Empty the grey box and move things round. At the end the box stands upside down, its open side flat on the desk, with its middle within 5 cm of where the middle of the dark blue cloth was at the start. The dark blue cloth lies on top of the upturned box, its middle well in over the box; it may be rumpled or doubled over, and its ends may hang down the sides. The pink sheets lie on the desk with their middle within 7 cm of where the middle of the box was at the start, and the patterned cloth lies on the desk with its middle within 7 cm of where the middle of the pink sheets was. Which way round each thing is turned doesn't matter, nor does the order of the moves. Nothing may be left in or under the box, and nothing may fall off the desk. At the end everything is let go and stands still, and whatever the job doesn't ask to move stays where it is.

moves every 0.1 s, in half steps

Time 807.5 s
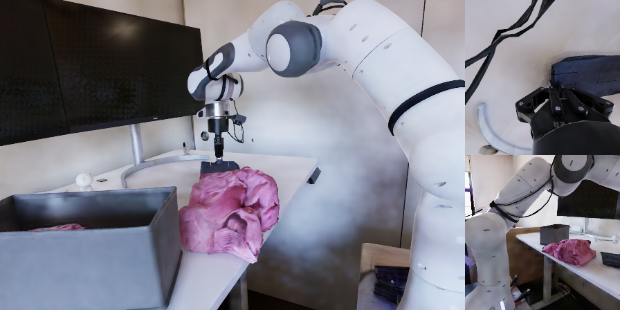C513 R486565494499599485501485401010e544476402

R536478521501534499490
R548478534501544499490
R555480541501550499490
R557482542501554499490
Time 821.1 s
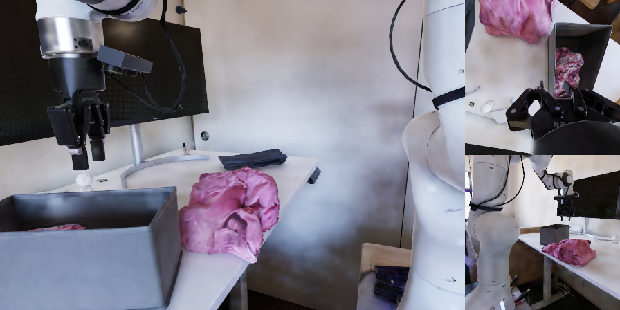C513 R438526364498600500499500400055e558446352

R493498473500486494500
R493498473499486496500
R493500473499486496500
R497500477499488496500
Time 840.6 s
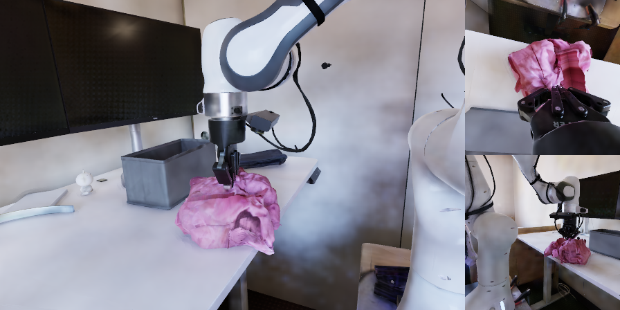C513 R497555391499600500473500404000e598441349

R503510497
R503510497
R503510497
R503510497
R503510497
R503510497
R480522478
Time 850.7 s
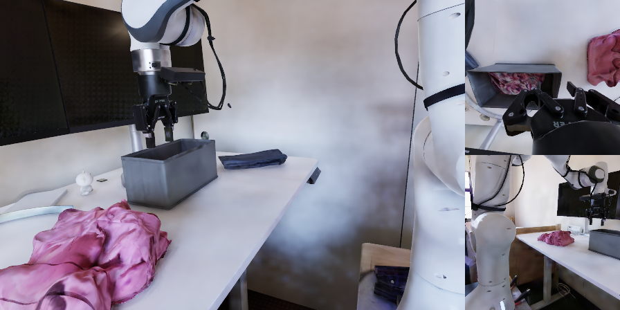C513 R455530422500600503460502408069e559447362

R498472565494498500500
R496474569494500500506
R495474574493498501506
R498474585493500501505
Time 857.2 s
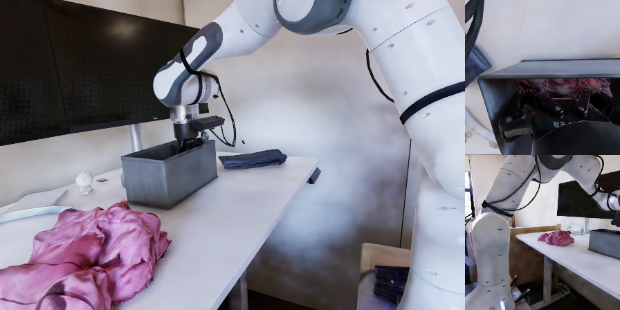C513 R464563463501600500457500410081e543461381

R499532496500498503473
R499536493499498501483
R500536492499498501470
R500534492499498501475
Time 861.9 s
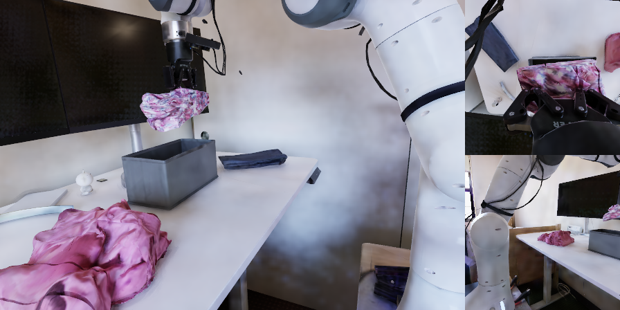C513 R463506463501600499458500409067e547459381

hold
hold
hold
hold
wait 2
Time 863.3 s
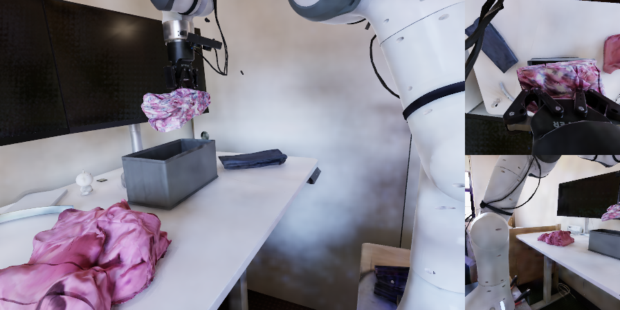C513 R465506460501600499458500409067e549456379

R543496436
R550496426
R555500425
R562504417
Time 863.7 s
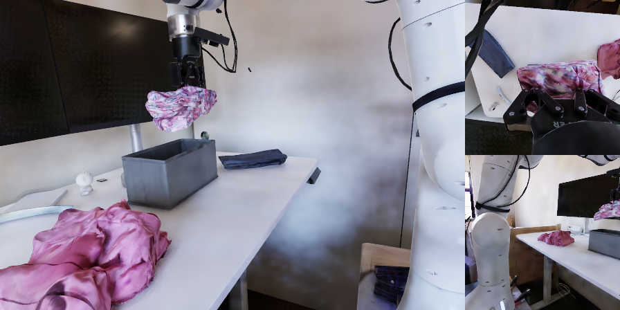C513 R471505450501600499459500409067e558449371

R548504435
R550504432
R552502430
R559504423
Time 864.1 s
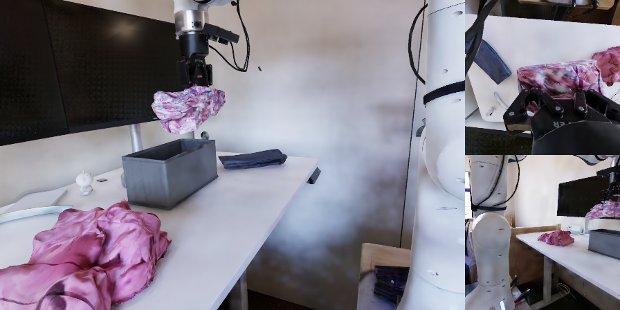C513 R478506440501600499459499409067e568444364

R546502439
R548500437
R550498435
R555500427
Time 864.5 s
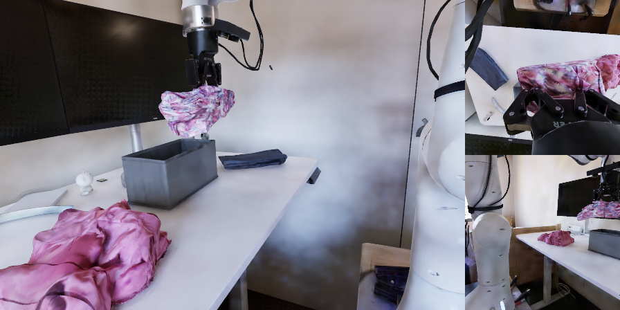C513 R485506431502600499459499409067e578442357

R542498443
R545496440
R548496437
R553498429
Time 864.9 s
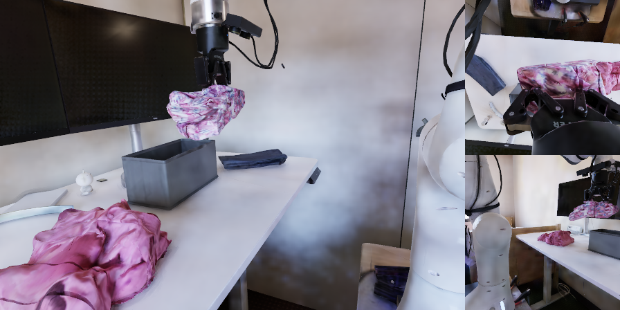C513 R491506422502600499459499409067e586441352

R541498445
R542504443
R543512442
R548522435
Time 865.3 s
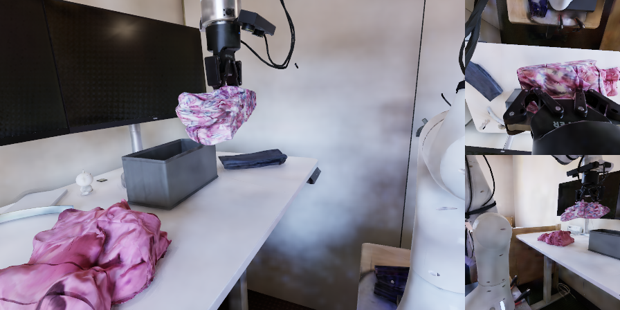C513 R498507413502600499459500409067e595441346

R542544440
R535562450503502506490
R527566464503502506490
R515576481
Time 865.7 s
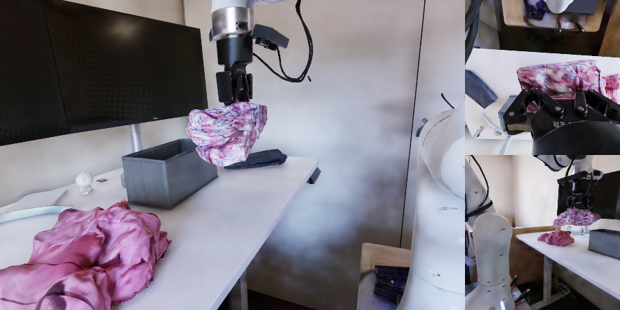C513 R504517404502600499460500408067e604443341

R507580493
R500576500
R497580503
R494582506
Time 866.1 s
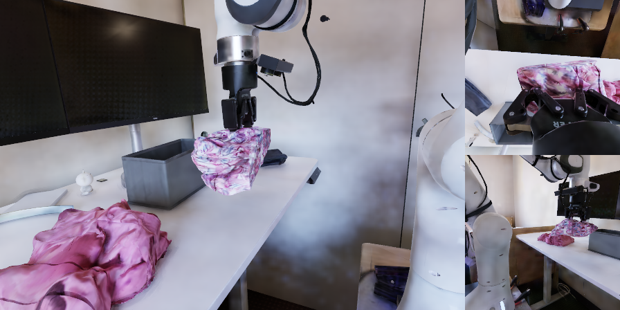C513 R505529402501600500460500408067e606443340

R493576507
R492580509
R492580511
R490576513
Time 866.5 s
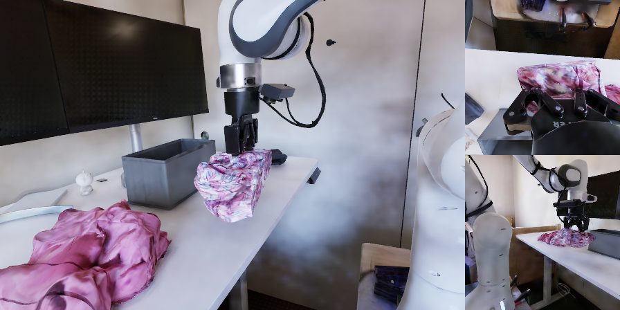C513 R506541401500600500460500408067e604443341

R489552514
R490542516
R489534517
R489530517
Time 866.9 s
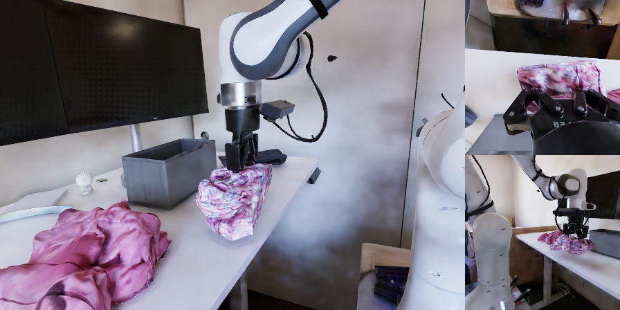C513 R506551401500600500461500408067e601442343

R489528517
R489524517
R489520517
R489516517499506501490
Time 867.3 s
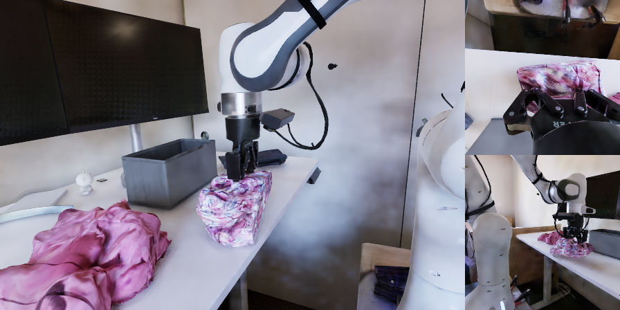C513 R506556401500600500461500408067e599442344

R489514517499506501490
R489514517499506501490
R490512516
R490506516499506501521
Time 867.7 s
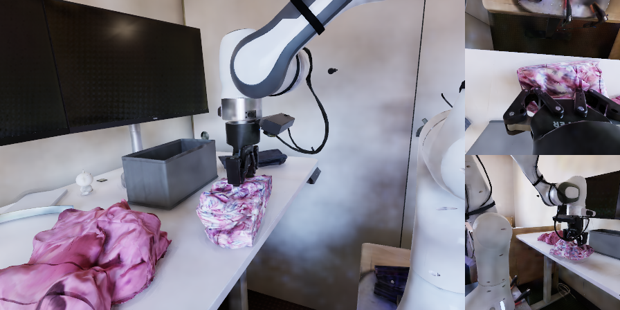C513 R506558401500600500460500408067e598441344

R490502516499506501521
R489498517499506501521
R490496516499506501515
R490496516499506501505
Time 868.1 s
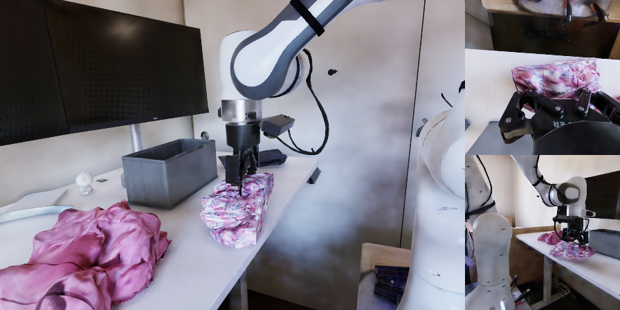C513 R506559401500600500460500408088e597441345

R490496516
R489496514
R487496510
R489496506
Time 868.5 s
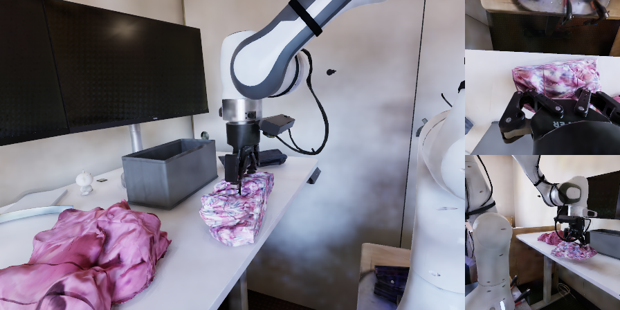C513 R505558403499600500458500409087e597441345

R490496501
R496498499
hold
R503500497
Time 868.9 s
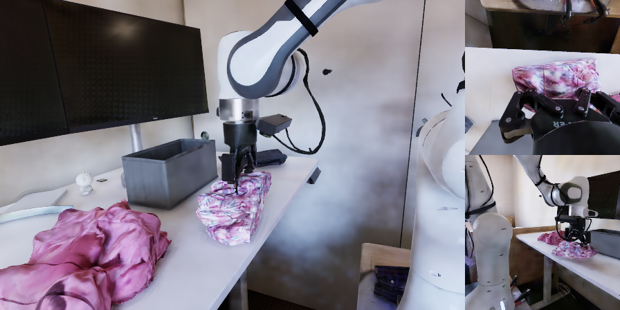C513 R504558403499600500458500409087e595441346

R504498499
R504498499
R504498499
R503498497
R503498497
R503498497
R503498497
R503498497
R503498497
R503498497
R503498497
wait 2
R501450499504506501500
R500404500510514504500
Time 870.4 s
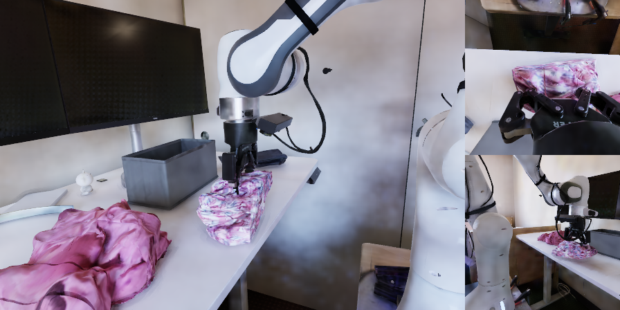C513 R504558403500600499458500409087e596441346

R487374504517524506500
R479364507521530507500
R475394512527538507500
R473426516528544505500
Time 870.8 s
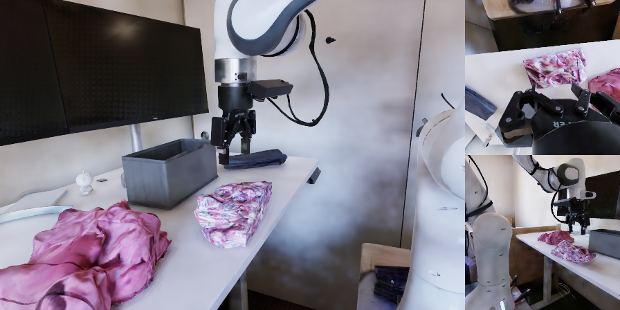C513 R500537403495600509444504418087e604443340

R468454521528546505500
R461468526530548504500
R452472529530548507500
R444472532531548508500
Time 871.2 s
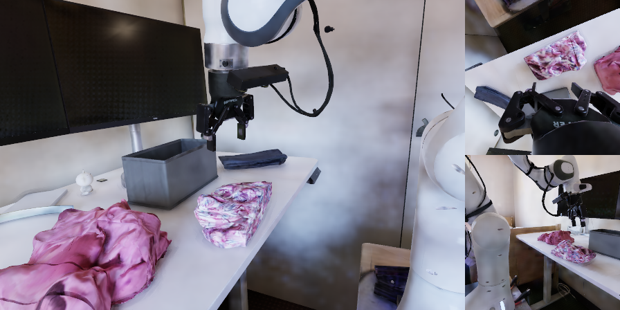C513 R496529404496597523425512435087e603443335

R437476533531546508500
R430480535530546510500
R424488535528546508500
R423492536527546510500
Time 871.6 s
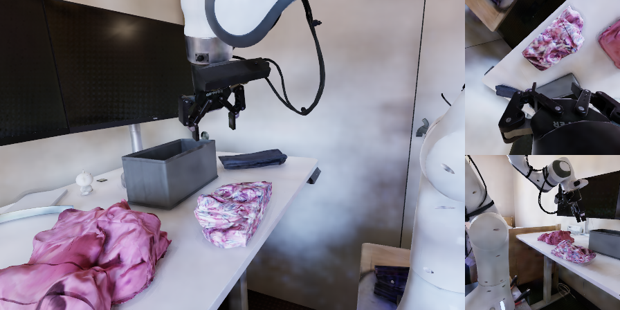C513 R490524407498593537413516454087e599443333

R422500533527546510500
R425504533526546508500
R428510530526546508489
R428514527524546507489
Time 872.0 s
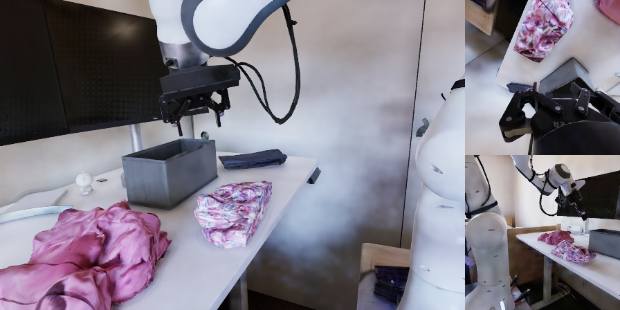C513 R480521410504585552403515482081e588442336

R427518526524546507485
R424522526524546507494
R421528526523546508489
R420534525523544508494
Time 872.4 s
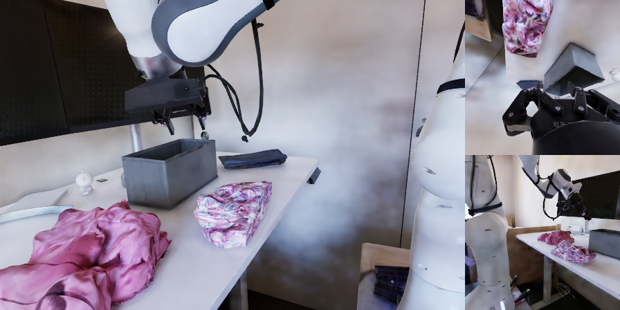C513 R473520413514577562401512508067e577442343

R422538525520542508486
R425540522516536507493
R432540518511530508493
R446536512504520504500
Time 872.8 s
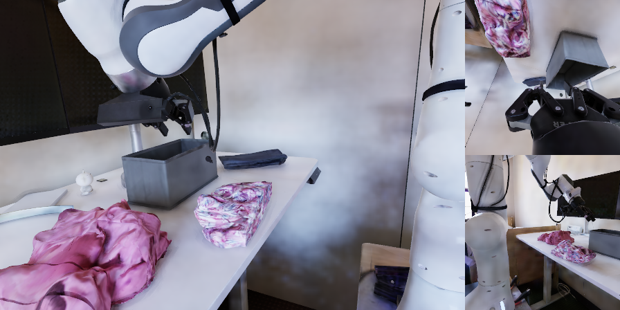C513 R466522416523570567404505528056e565443352

R452534506503516503493
R458532503503514503493
R458530500504512501495
R459532499504512501500
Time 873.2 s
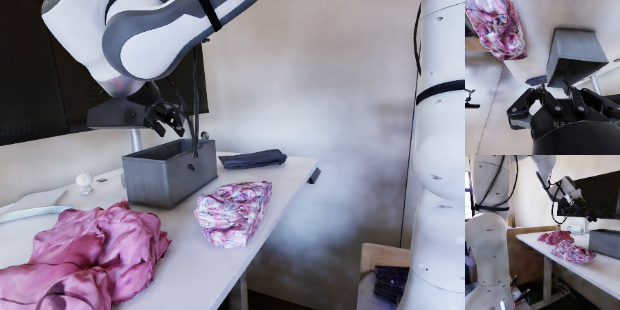C513 R463522418528568568407502536049e559446357

R459534499504512501500
R460536500503512503500
R463536500500506500500
R470534499
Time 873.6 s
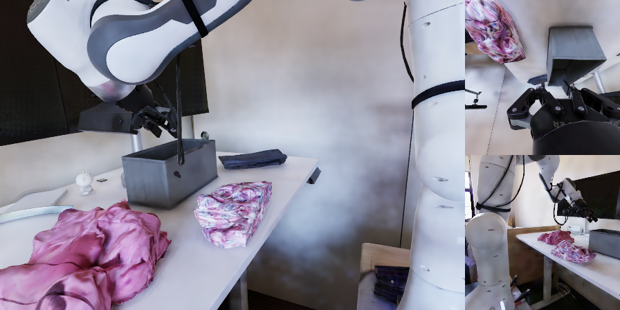C513 R460523418531566569409498542049e555448360

R476532499
R480530497
R483528497
R483528497
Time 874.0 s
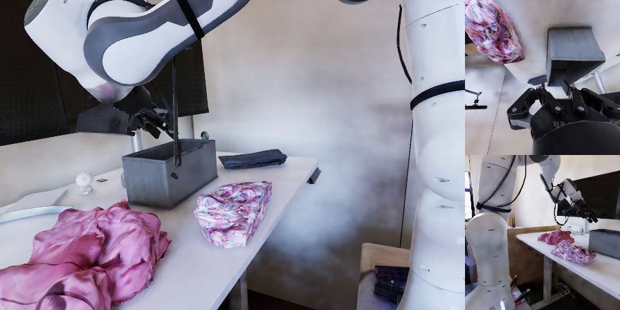C513 R459524418531566568410499543049e553449361

R483526497
R487520499
R492512500
R494502500
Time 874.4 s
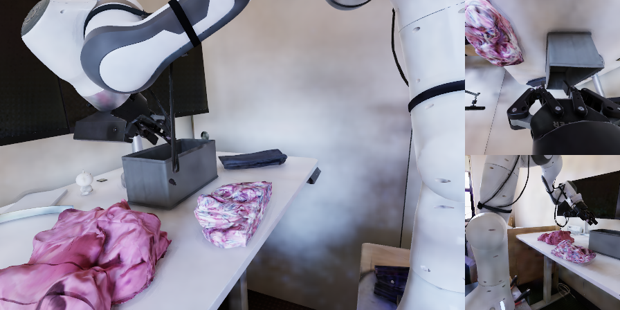C513 R457527418531567568409501542049e551450363

hold
R501494499
R503496500
R504498501
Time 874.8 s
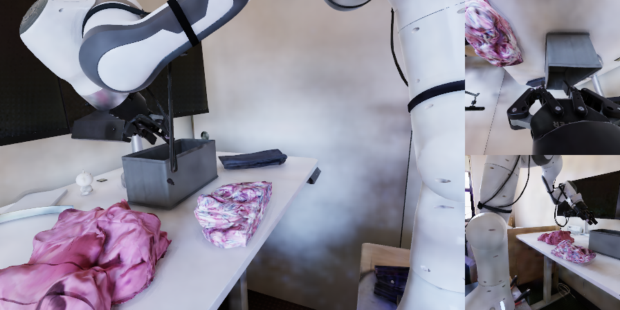C513 R457527418531567568409500542049e551450363

R504498501
R504498501
R504498501
R504498501
R504498501
R504498501
R506498500
R504498499
R504500499
R504502499
R504502499
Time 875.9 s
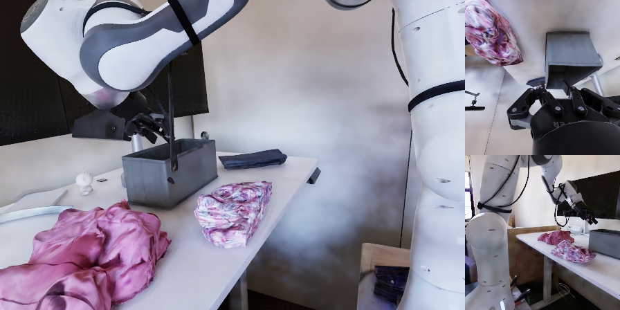C513 R457526418531567568409500542049e551450363

R504502499
R501502499
hold
hold
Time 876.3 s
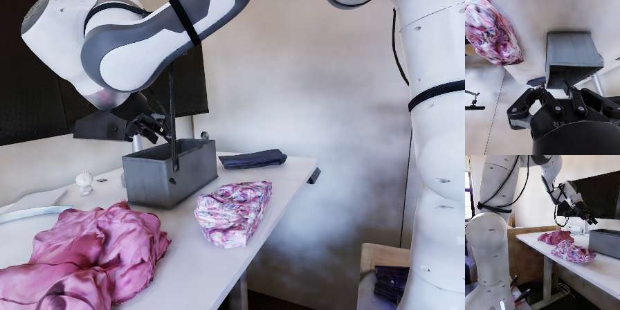C513 R458526418531566568409500542049e552450363

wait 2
R506520506
R511536511
R514546514
R514540514
R509534508
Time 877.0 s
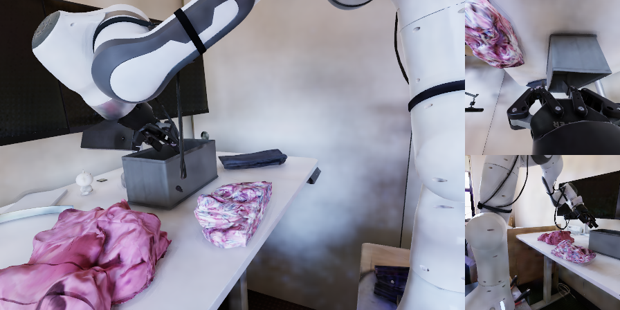C513 R460532419532567567409502541049e552450364

R503528506
R499524504
R496522504
R494522506
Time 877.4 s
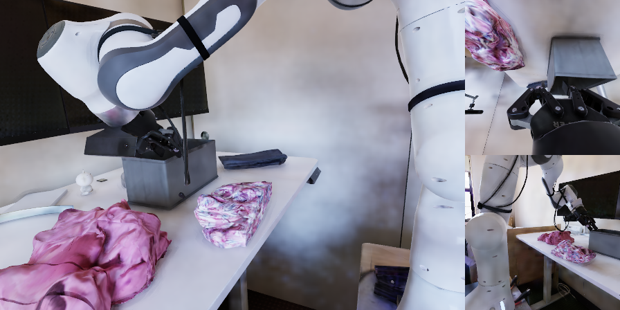C513 R461535419532567567409502541049e552450364

R494524506
R493526507
R490522507
R490516507504502504460
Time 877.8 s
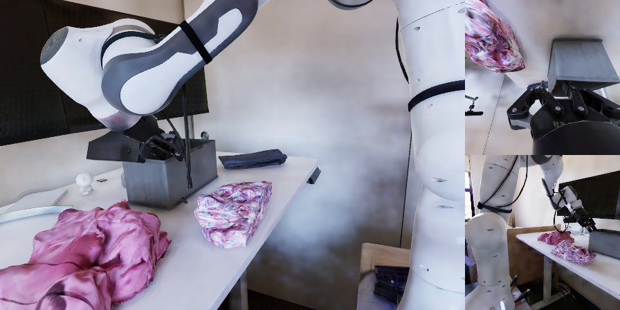C513 R461537419532567567409502541049e552450364

R487512507504502504460
R487510507503500503460
R486510506503500503463
R486510506503500503473
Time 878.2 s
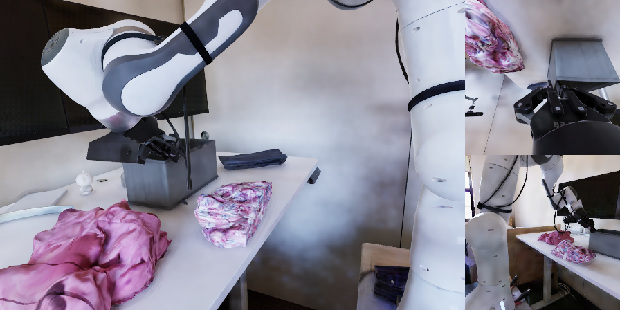C513 R461538419531567567409501541012e552450364

R487508504503500503483
R490508501501500501492
R492506500
R493506499
